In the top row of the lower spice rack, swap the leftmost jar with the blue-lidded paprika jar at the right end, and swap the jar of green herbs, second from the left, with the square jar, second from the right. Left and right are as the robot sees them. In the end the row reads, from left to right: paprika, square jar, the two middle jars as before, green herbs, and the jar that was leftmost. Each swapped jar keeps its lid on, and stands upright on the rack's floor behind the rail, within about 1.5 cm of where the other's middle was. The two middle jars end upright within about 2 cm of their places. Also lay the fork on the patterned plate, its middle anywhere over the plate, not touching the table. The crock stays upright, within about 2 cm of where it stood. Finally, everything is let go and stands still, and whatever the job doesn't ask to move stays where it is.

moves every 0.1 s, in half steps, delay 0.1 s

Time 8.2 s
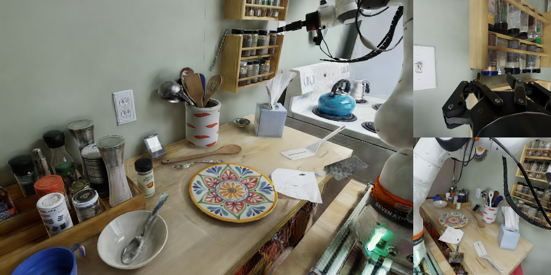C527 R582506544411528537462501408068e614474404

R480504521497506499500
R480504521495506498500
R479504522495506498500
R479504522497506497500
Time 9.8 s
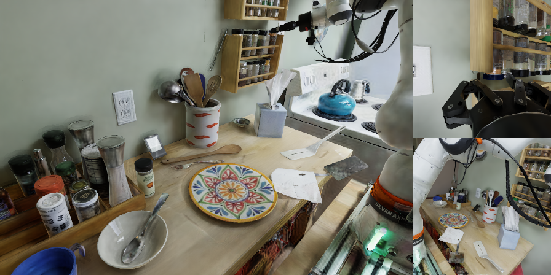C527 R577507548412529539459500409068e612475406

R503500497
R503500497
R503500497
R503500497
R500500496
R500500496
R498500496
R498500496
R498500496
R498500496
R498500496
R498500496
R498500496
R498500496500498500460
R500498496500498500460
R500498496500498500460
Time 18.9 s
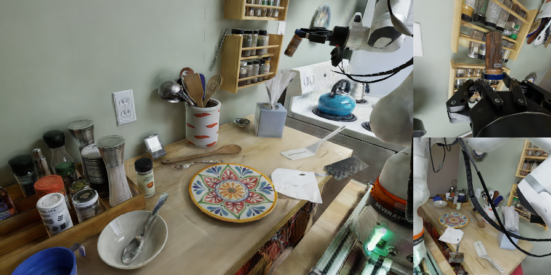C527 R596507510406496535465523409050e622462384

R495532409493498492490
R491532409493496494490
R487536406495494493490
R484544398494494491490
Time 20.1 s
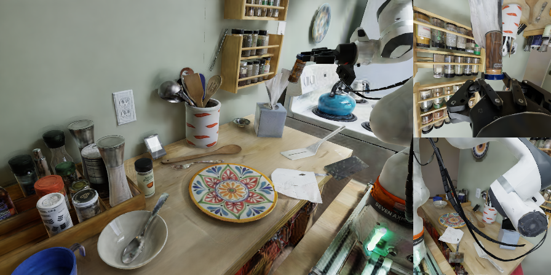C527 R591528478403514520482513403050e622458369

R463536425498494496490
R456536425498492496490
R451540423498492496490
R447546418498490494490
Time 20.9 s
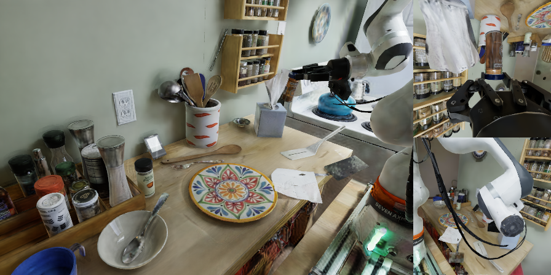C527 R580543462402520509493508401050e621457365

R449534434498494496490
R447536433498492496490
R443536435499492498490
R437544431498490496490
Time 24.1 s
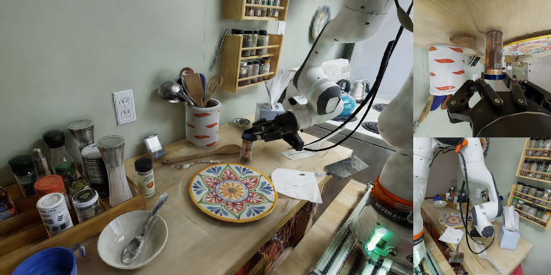C527 R539590433407530481519497402050e606465389

R493500499
R494498496
R494498496
R496498495
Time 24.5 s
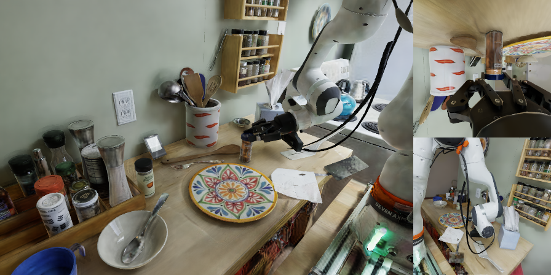C527 R538591433406529481519497402050e606465389

R500498494
R504500494
R507500495
R506498498
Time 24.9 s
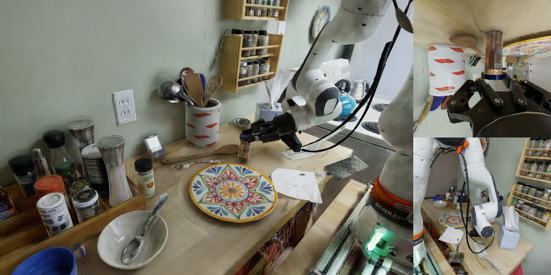C527 R537591433406529482518498402050e605465389

R506498498
R505498496
R505498496
R503498497
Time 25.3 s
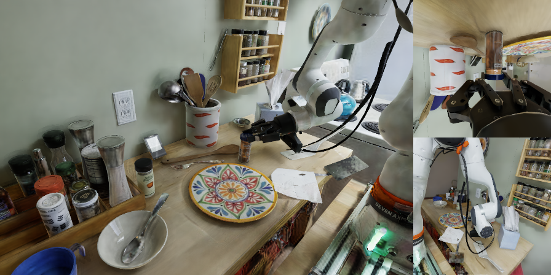C527 R537591433406529483518498402050e605465389

hold
hold
hold
hold
R499498498500498500518
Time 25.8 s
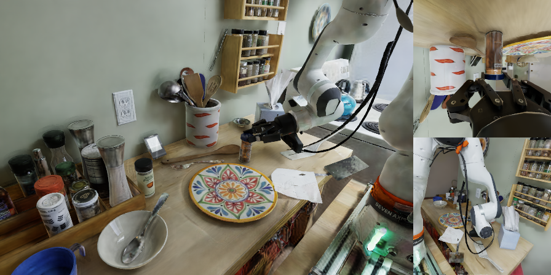C527 R538591432406529483517498402050e606465389

R500498500500498500518
R500498500500498500518
R500498500500498500512
hold
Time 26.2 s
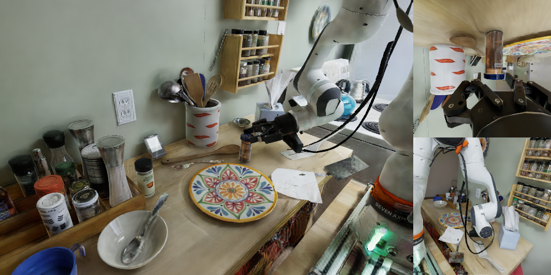C527 R538591433406529483517498402066e606465389

hold
hold
hold
hold
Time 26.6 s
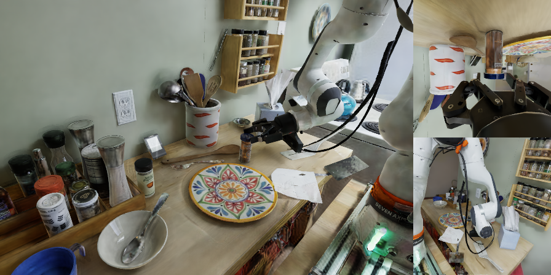C527 R538590432406529482518498402067e606465389

hold
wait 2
R510486504
R522470506
R539448512
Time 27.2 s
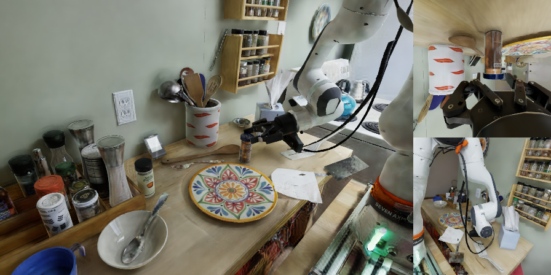C527 R538590432406529482519498402067e606465388

R555430519498504501500
R571412525497508503500
R580404528498508505500
R589402533498508505500
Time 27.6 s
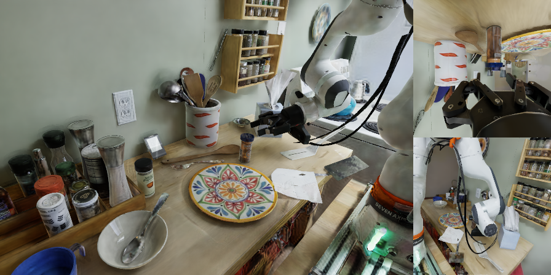C527 R547581436406530482518498402067e611462382

R594404539498508505500
R597404553498506505500
R600404569498504505500
R598408585497504503500
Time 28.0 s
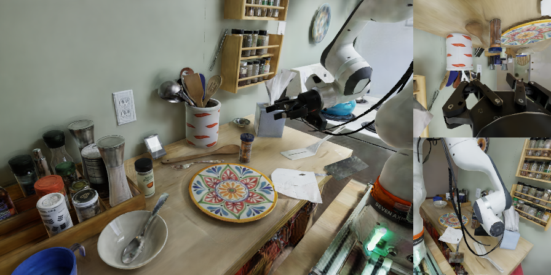C527 R559569442405529485515499401067e616459375

R593412596
R588418604
R584424610495500504500
R579430619495500504500
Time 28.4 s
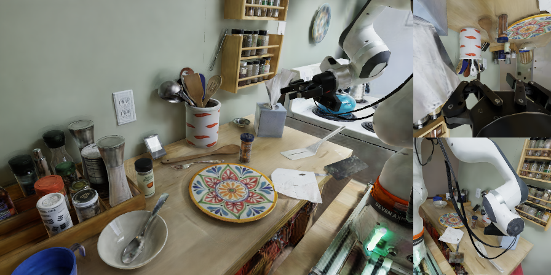C527 R573554455405528488512500401067e619459374

R576440627494500502500
R569444632494500502500
R564446636
R557444641495500504500
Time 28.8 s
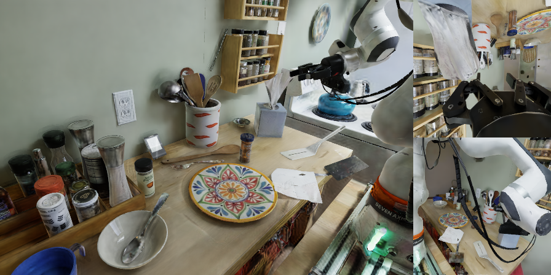C527 R586541473405528490510499400067e621462382

R552442647496502506500
R545440652497504508495
R541440654497504508495
R536438656497504510495
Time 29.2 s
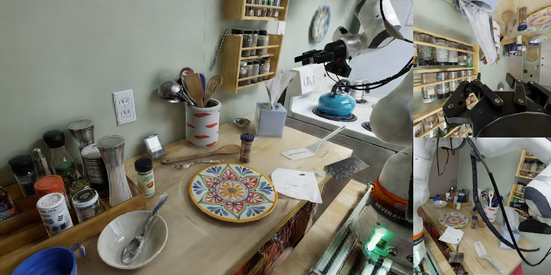C527 R592530490404528493507499400064e622466392

R529438657497504510500
R523440657497504510500
R516442655497504510500
R505442656498504512500
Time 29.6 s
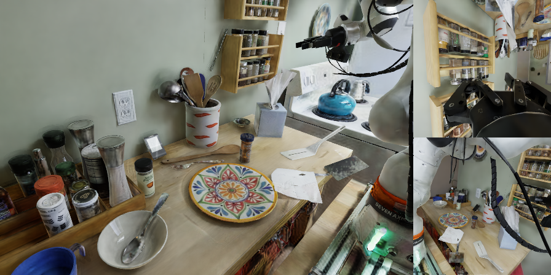C527 R598516513403526500500499400061e625475404

R499442656499504513500
R480450646500502515500
R467458641500500515500
R451482608502496514500
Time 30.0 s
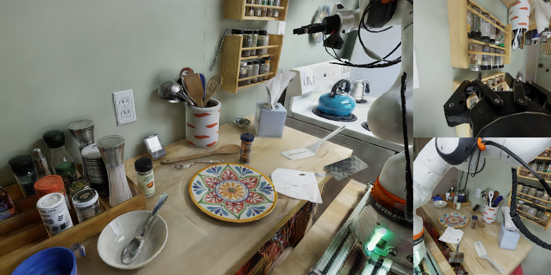C527 R597505530402521504495499400061e628485414

R442502580501492513500
R456518550502492510500
R473520535501496508500
R491518525500498506500
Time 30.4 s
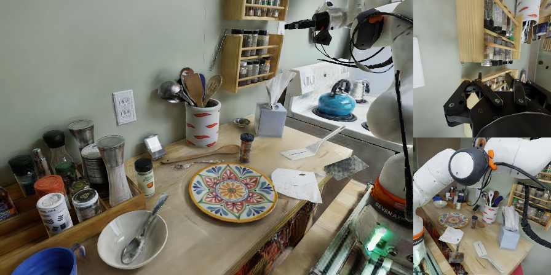C527 R589502540402518502498499400061e630497423

R499514520500500506500
R500512517499500507500
R498516516499500509500
R495518513499498507500
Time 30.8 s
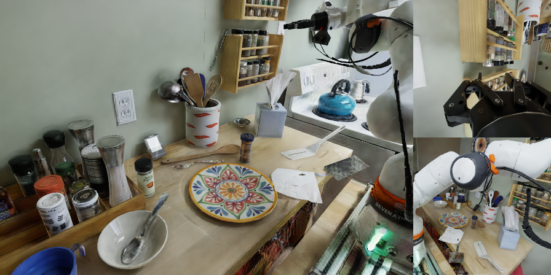C527 R590502541402517502498500400061e631501425

R496516510
R496510506
hold
R499494498
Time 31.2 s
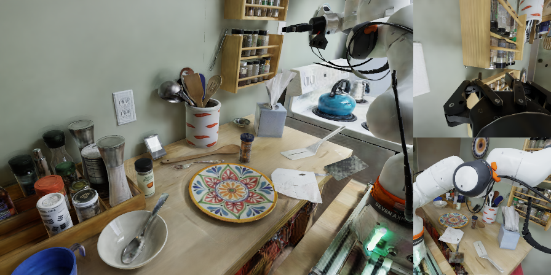C527 R589505543401515501499499400061e632505426

R500492496
R500494496e497484493
R500500496
R500502496
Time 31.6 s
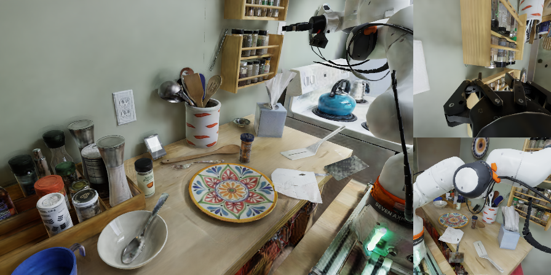C527 R589504543401515501499500400061e632505427

R500504496
R500504496
R500504496
R500504496
R500504496
R500502496
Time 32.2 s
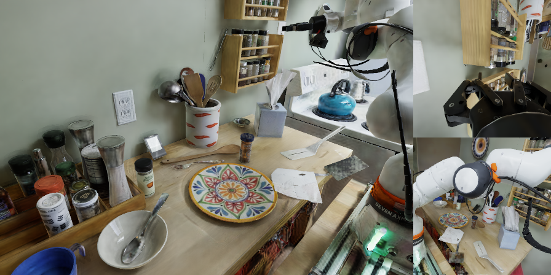C527 R589504543401515501499499400061e632505427

hold
R500498496
R499496498
hold
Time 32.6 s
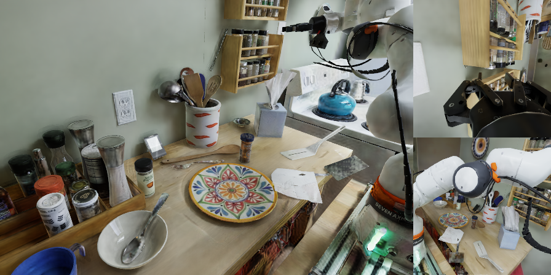C527 R589504542401515501499498400061e632505426

hold
hold
hold
hold
hold
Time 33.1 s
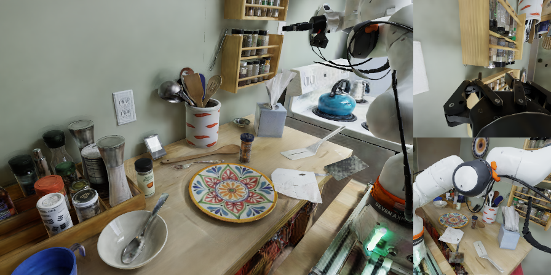C527 R589504542401515501499499400061e632504426

hold
hold
R483504500
R467504498
R443506497
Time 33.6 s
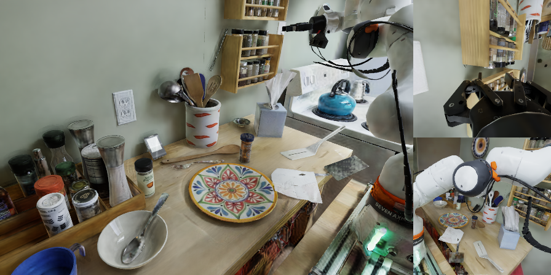C527 R588505542401515500500499400061e631503426

R426506498
R423504501
R430504503
R445502503
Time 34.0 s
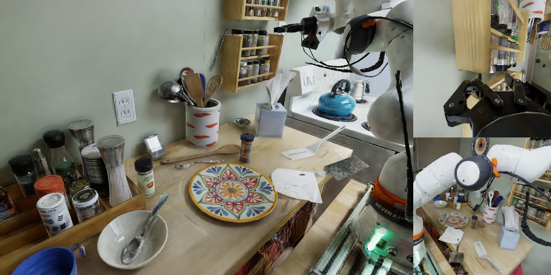C527 R576506541401515499501499400061e626500425

R460502503
R472502505500506500500
R479502506500506500500
R484500509500506500500
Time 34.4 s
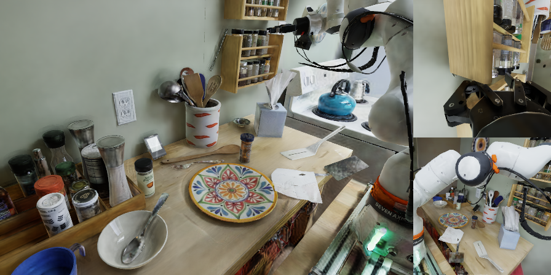C527 R570506541401515499501499400061e622497424

R484500509
R484500509
R484500509
R484498509
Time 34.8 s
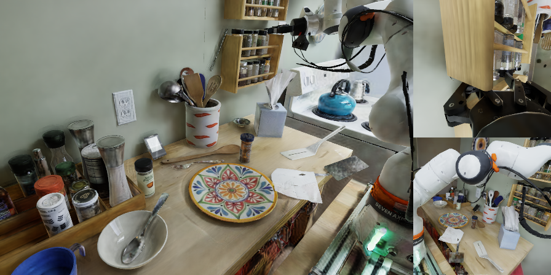C527 R567507541401515499501499400061e621496423

R489498511
R493498509
R497498508
R497498510
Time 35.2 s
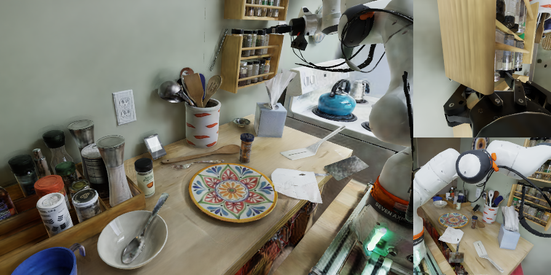C527 R566507541401515499501499400061e620495423

R497498510
R497498510
R499498507
R500498504
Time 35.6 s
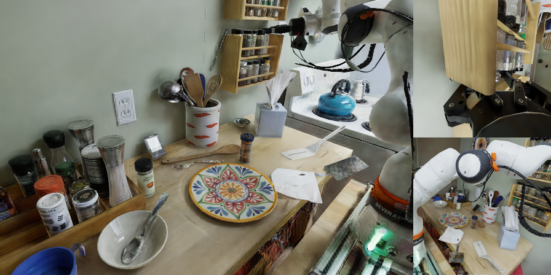C527 R565507541401515500500499400061e620495423

hold
hold
hold
hold
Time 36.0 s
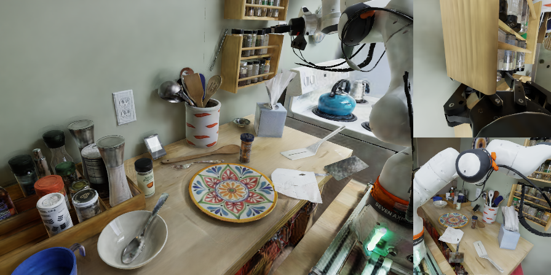C527 R565507542401515501499499400061e620495423

hold
R501500502500500500460
R501500502500500500460
R500500500500500500460
R500500500500500500460
